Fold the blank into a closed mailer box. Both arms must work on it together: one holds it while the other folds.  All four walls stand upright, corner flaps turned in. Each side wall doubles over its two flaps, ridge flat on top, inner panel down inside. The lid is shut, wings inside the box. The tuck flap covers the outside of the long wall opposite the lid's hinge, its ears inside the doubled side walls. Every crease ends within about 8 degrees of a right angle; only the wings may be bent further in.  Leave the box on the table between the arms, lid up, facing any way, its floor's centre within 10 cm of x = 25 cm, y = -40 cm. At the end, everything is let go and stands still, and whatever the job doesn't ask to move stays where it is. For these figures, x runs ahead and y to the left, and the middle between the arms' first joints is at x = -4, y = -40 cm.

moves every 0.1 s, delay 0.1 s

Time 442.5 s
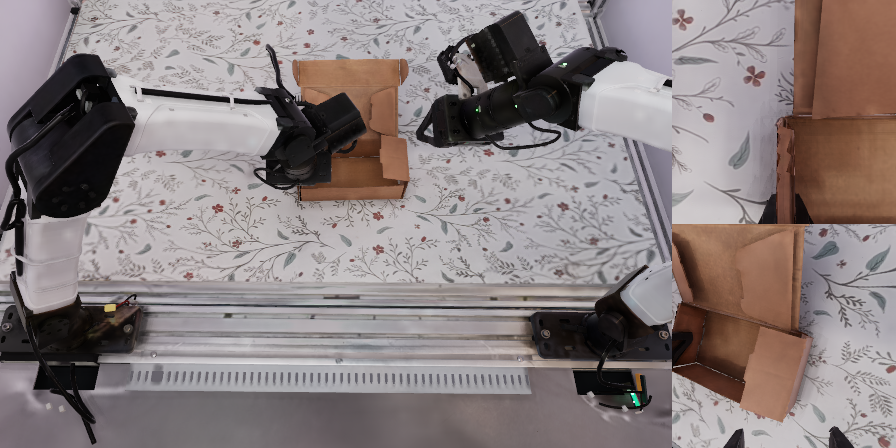C564 R537656365458585534590533528045 L486684366497591541600501504008

R482533513506528471500
R495539517506523478500
R506533517507518484500
R510514517509512491500
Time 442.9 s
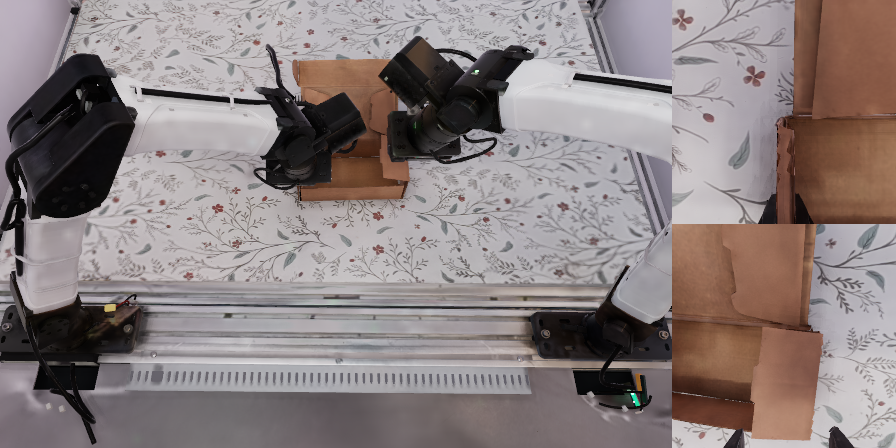C564 R529665364485592537598511513045 L486684366497591541600501504008

R507502516510508495500
R506502515509506495500
R505502514508505495500
R504503513508505495500
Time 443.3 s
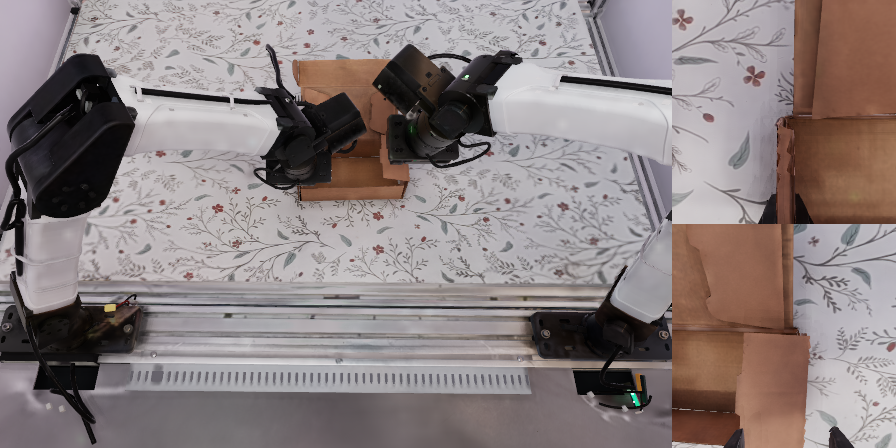C564 R530666364489591539599509508045 L486684366497591541600501504008

R504503513508505496500
R503503512507504496500
R503504510506503496500
R503504506504502496500
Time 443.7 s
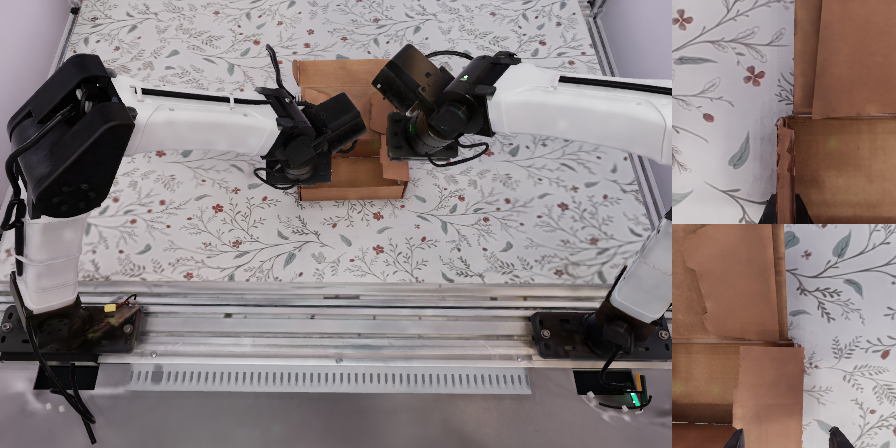C564 R530666367491590543600507506045 L486684366497591541600501504008

R502502503502501497500
hold
hold
hold
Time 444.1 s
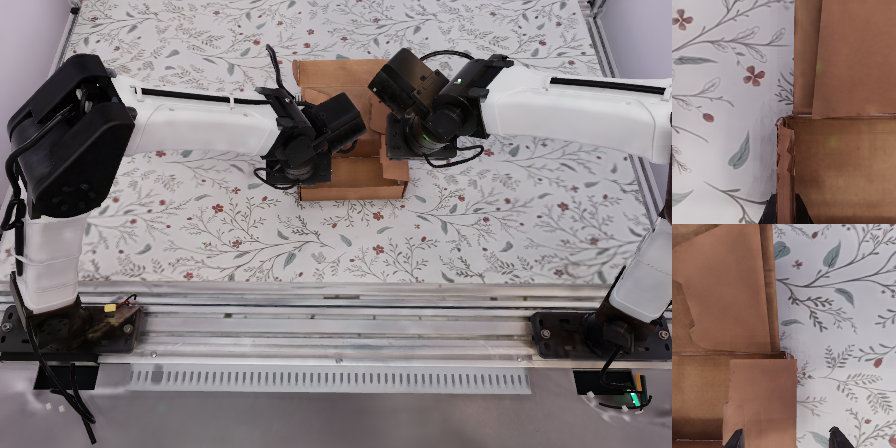C564 R531667368494589546600504504045 L486684366497591541600501504008

hold
R499500499495499500500
R498500499490499500500
R497499498486499500500
R496498498483499501500
